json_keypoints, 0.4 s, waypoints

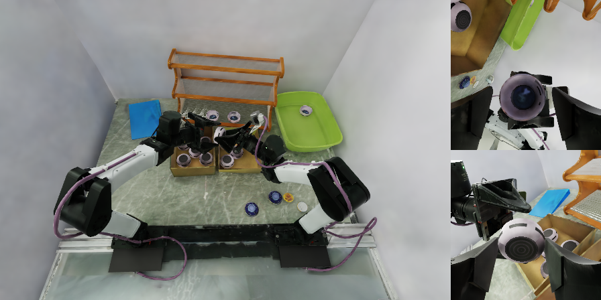R 325 -6 230, 55 82 18, 78 -42 -47, 64. L 337 22 220, 53 -75 -39, 48 -11 87, 87. Camera -129 6 854, 53 -3 -85, -2 -100 2
{"right": {"points": [259.3, -103.6, 208.5, 292.8, 12.0, 249.5, 357.9, -23.4, 209.8]}, "left": {"points": [272.7, 112.4, 266.5, 362.6, 16.6, 266.6, 311.1, 27.9, 173.5]}}

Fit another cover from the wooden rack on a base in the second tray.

{"right": {"points": [173.0, -167.8, 213.3, 207.6, -47.9, 206.5, 261.5, -85.1, 182.6]}, "left": {"points": [336.4, 107.0, 245.4, 425.5, 12.3, 225.9, 397.8, 65.7, 136.7]}}
